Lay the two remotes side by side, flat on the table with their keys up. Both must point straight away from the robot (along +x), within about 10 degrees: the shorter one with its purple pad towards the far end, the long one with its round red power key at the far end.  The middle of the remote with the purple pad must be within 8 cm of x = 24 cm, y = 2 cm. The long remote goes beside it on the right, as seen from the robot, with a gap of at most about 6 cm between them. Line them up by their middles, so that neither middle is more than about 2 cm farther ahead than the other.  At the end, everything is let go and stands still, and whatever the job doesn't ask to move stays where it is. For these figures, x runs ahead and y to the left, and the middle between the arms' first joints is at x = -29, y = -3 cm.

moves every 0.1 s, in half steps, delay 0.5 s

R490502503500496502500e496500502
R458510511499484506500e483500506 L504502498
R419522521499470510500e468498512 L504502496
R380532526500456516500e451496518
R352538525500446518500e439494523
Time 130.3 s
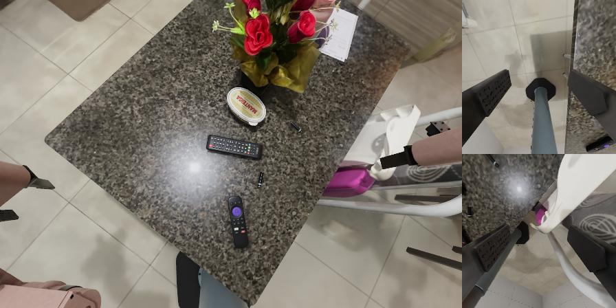C575 R608609275499600500600501509081e648574243 L403635252498600502568500573082e431602211

R332544522502440518500e427488524
R321550517506438517500e421484525
R321554513510438515500e415480522
R327556512512438514500e413476518
R343558514517442510500e416470516
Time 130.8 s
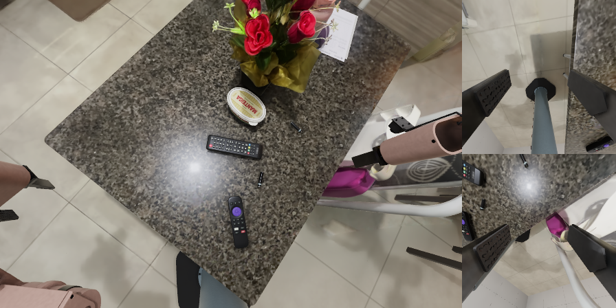C575 R590615279491600498593509535081e641574246 L403635252498600502568500573082e431602211

R361554518521448507500e418468510
R384548525524452505500e425468507
R406540529524460503500e433470504
R428530530522468501500e443474501
R449520526518476498500e456478501
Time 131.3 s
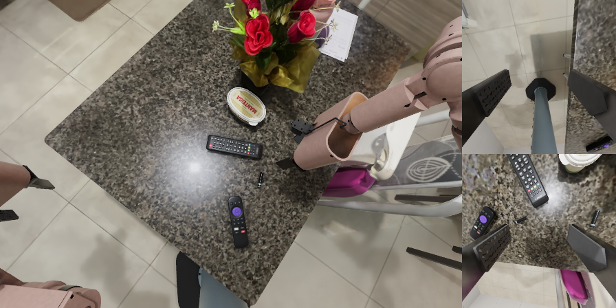C575 R546629283479598497556514581081e621569251 L403635252498600502568500573082e431602211

R470510519510488499500e472486499
R487502509504496500500e488494499
R496498504
hold
hold
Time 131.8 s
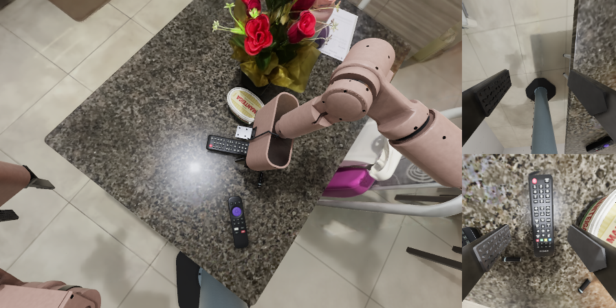C575 R522640289476597508521497598081e606563252 L403635252498600502568500573082e431602211

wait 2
R498512502498500496489
R498524502499500490489
R496528500497502488494
R496528500497502488500
R496528500497500488500
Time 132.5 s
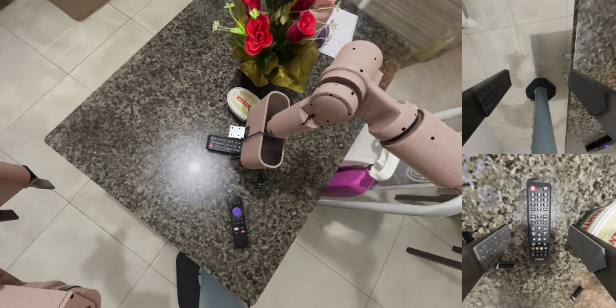C575 R520641291476597510517494598081e602561252 L403635252498600502568500573082e431602211

R496516498499500492500
R496514498
R498518500
R500520500
R500520500
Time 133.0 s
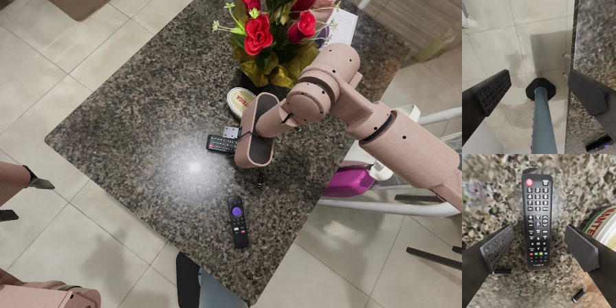C575 R519647292484598509517494598072e594561251 L403635252498600502568500573082e431602211

R500518500
R498510500500500500462
R500502500500500500462
R500500500500500500484
R500500500500500500490
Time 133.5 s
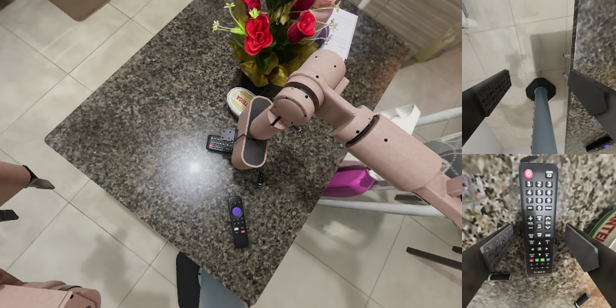C575 R519651291487599509517494598072e589562249 L403635252498600502568500573082e431602211

R500500500500500500490
R500500500500500500490
R500488500
R500476500
R500472502
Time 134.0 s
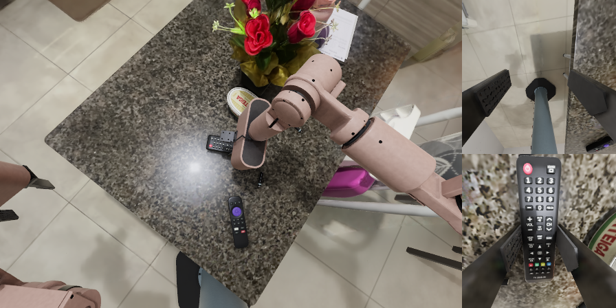C575 R518653291487599509517494598045e589563249 L403635252498600502568500573082e431602211

R500470502
R500474500
R500486500
R500496502
hold
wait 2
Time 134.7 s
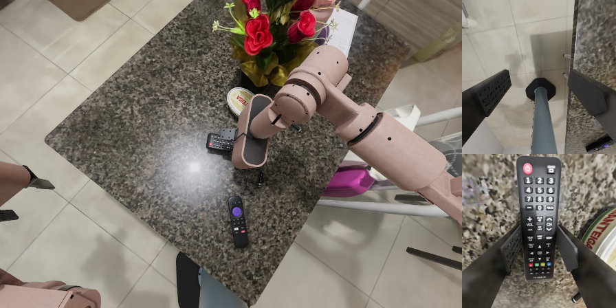C575 R518648291487599509517493598045e589561250 L403635252498600502568500573082e431602211

hold
R498500500e500502500
R496500498500508500490e496504498
R492500497500518500490e491508495
R486500496500526500490e481512492
R485500494500534500490e473516489
R483500494500540500490e469518486
R483500494498544500490e466520484
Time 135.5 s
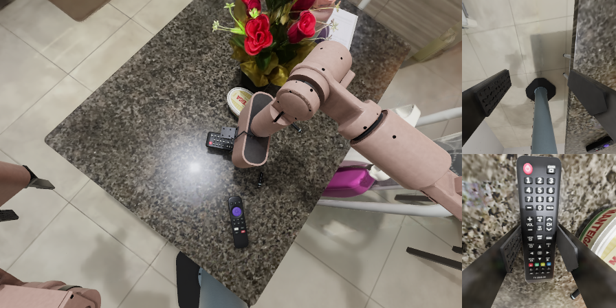C575 R518646292487599509519493598046e589560250 L403635252498600502568500573082e431602211

R483500492498548500490e462520481
R485500490500552500490e464520480
R487500490500554500490e466520480
R491500489500556502490e466520478
R493500487500556502490e468518478
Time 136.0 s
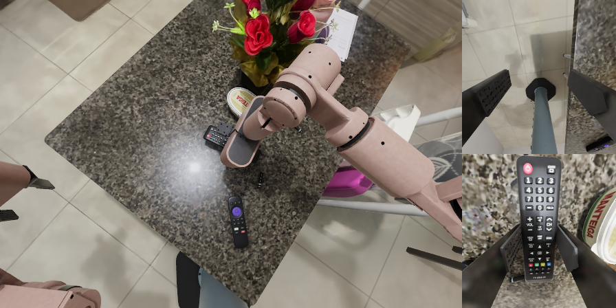C575 R515646291491599513548493587046e584563247 L403635252498600502568500573082e431602211

R497502488500552500490e468516478
R499502488498546500490e470512480
R502502486498540500490e476510483
R503502488500536500490e482508486
R503502490500526500490e487506490
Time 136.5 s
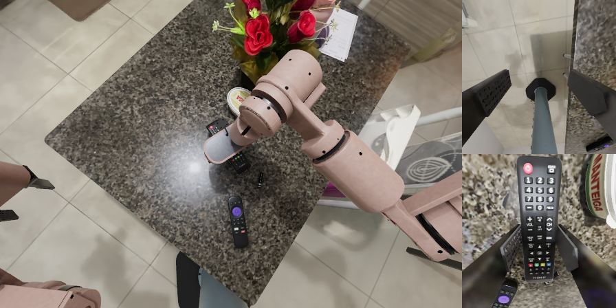C575 R513645290498599516585494552046e576568242 L403635252498600502568500573082e431602211

R503502494500514500490e491504493
Re495500495
hold
hold
hold
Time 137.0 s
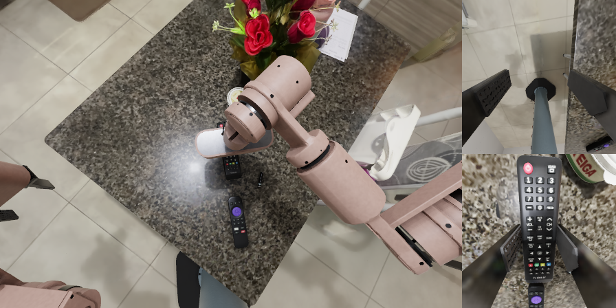C575 R514646288504599515599494515045e570571238 L403635252498600502568500573082e431602211

hold
R498512498
R498524498498498498490
R498528498
R498524498
R498518500
R500514500
R500510500
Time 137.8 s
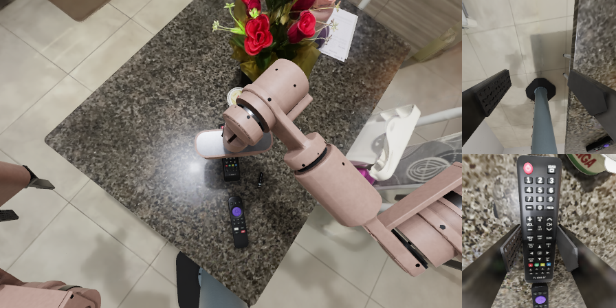C575 R514647287505599515599493511045e569572238 L403635252498600502568500573082e431602211

R500506500500500500514
R500502500500500500514
R500500500500500500507
hold
hold
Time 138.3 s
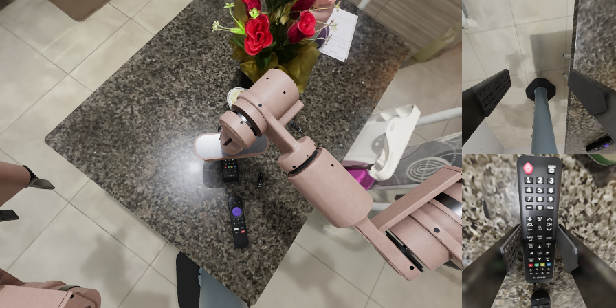C575 R514652287506599514599493511045e568572236 L403635252498600502568500573082e431602211

hold
R500488500
R498476500
R498472500
R500478502
R500478502500500500508
R500472500500500500508
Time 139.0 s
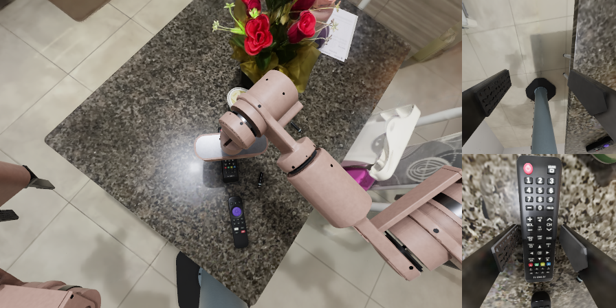C575 R513653287505599514599493511057e568572236 L403635252498600502568500573082e431602211

R500474500
R500486502e507488509
Re507490507
hold
hold
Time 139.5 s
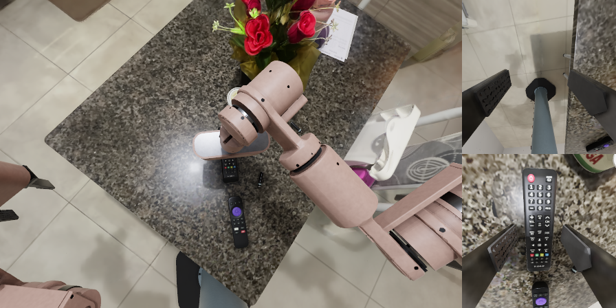C575 R513647287506599514599493512063e568570237 L403635252498600502568500573082e431602211

hold
hold
R498498500502498500500e504504500
R496494502504490500500e504502500
R491488505506480499500e504500502
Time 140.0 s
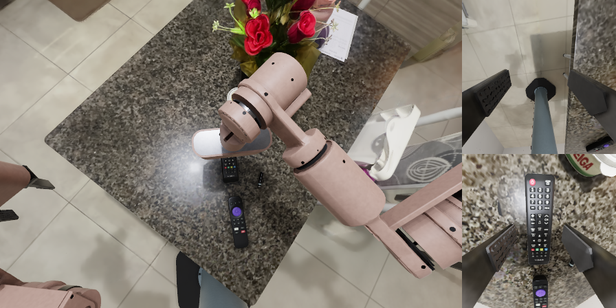C575 R513644287506599514599493512064e568568238 L403635252498600502568500573082e431602211

R485480506508472497500e502498502
R479474506511462495500e500496502
R475470503513454493500e504496502
R472468499515448492500e505496505
R471468492516440488500e507496505
R469468486518434486500e507496505
R468470478518428482500e511496507
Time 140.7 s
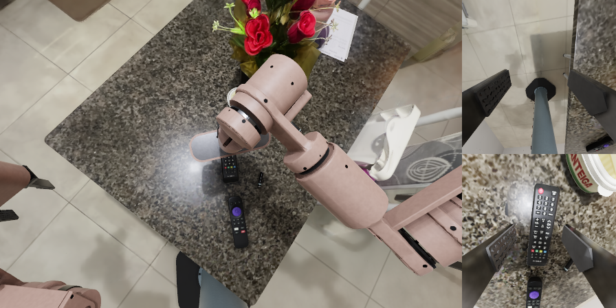C575 R511641288504598520596491528064e569569239 L403635252498600502568500573082e431602211

R472474468519424478500e509494507
R474480461517422476500e511494507
R482488451517420472500e511492507
R488494444518418468500e511492507
R495502437518416464500e511492507
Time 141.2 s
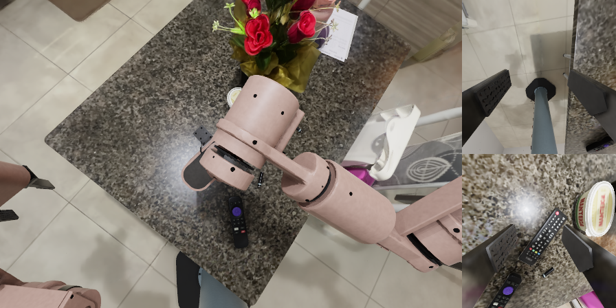C575 R503633286499594534565475571064e571568240 L403635252498600502568500573082e431602211

R504510434516418464500e511490507
R514518431515420461500e513490510
R524524432513422459500e511490507
R532528433513424459500e511490507
R542530434511428459500e513490508
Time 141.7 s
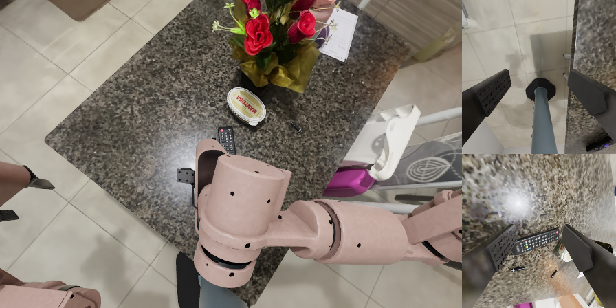C575 R498630273492589546491454588064e574566242 L403635252498600502568500573082e431602211

R549532439509434461500e511490507
R551530446508438463500e511490507
R554528452506444464500e511492507
R553526460506452468500e509492507
R546522467503460474500e509492505
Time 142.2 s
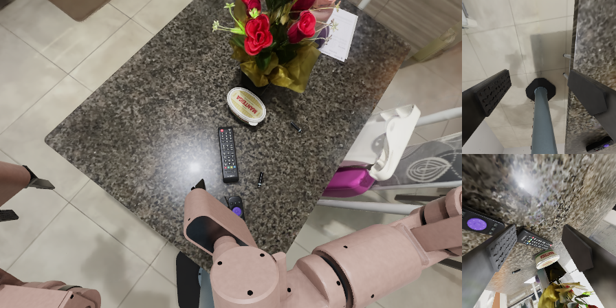C575 R504635256488586549421462548064e577563244 L403635252498600502568500573082e431602211

R540518472503468478500e507494505
R530512481502478484500e506496503
R520508488501486490500e504498502
R509504495500494498500e504498502
R504502498
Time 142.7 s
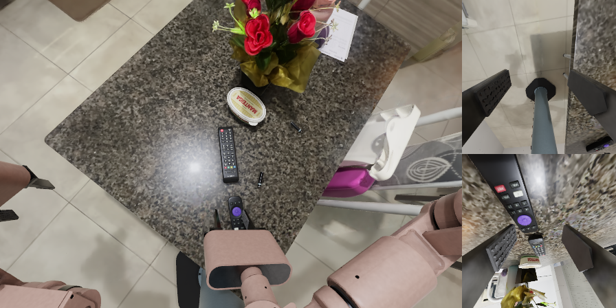C575 R517642244490587549401490499065e579561246 L403635252498600502568500573082e431602211

hold
hold
hold
R500512500
R500524500
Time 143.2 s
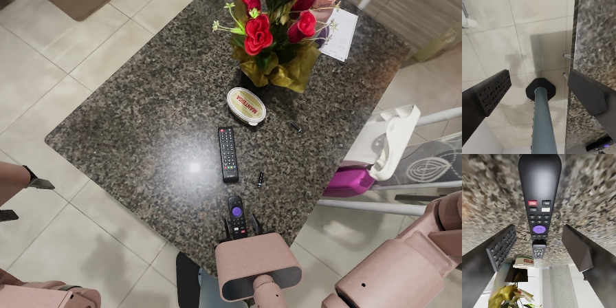C575 R522644241492587549401499484065e580560246 L403635252498600502568500573082e431602211

R500528500
R500526500
R500522500e507538493
R498520500e507542491
R500520498
R500516500
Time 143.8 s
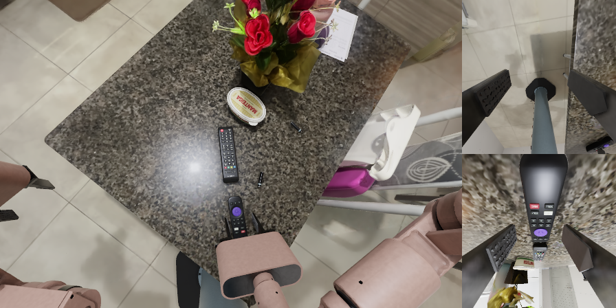C575 R523647241492587549401500484065e580562246 L403635252498600502568500573082e431602211

R500508500500500498465
R500502500500500498465e500512496
R502502500500500500484e504510498
R500502498500500500492
R500500498500500500492
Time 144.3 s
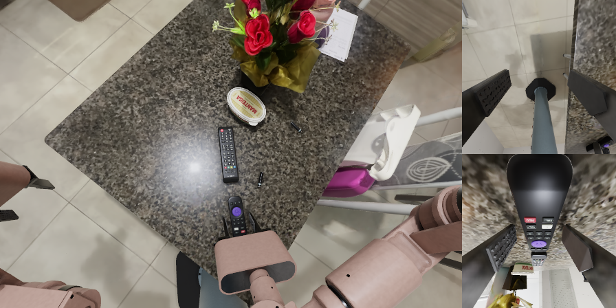C575 R522652241491587549401499484065e582568245 L403635252498600502568500573082e431602211

R500500498500500500492
R502488500
R500476500
R500470500
R500470502e504500502
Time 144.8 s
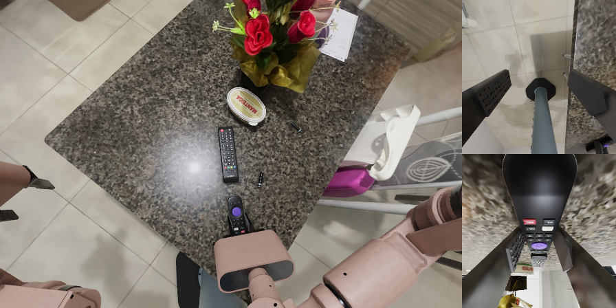C575 R522653241492587549401500484038e582570244 L403635252498600502568500573082e431602211

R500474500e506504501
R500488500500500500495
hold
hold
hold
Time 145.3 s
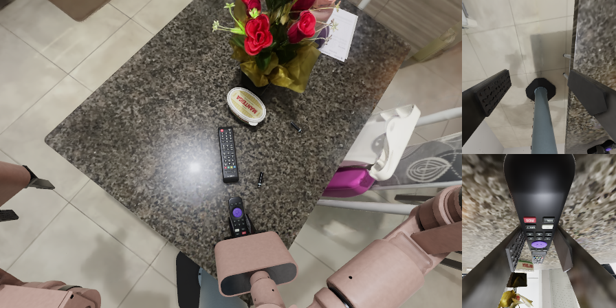C575 R522648241492587549401500483037e581568245 L403635252498600502568500573082e431602211

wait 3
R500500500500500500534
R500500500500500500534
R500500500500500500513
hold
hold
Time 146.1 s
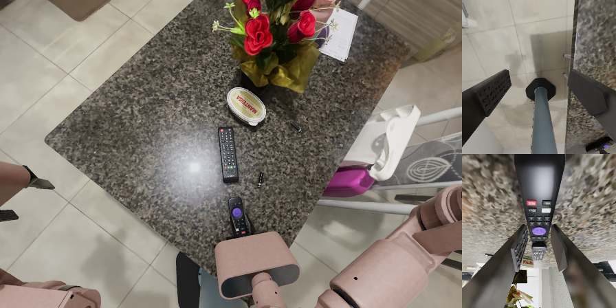C575 R522646241492587549401500483032e582568245 L403635252498600502568500573082e431602211

hold
R500512498492500499500
R500522498484500498500
R502524500484502498500
R502522500486502498500
R502520498488500499500
R502520498488500499500
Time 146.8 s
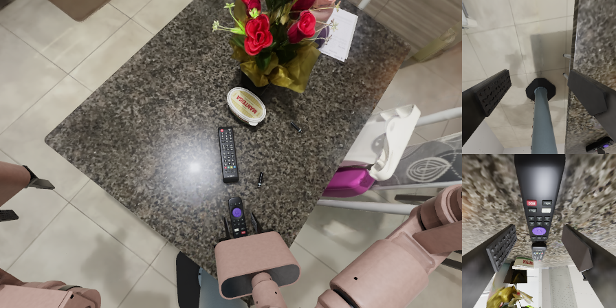C575 R522646241492587549401500483064e582568245 L403635252498600502568500573082e431602211

R502518498488500499500e514522498
R500510498494502499500e509520495
R500504498498502500465
R500500500500500500465
R500500500500500500484
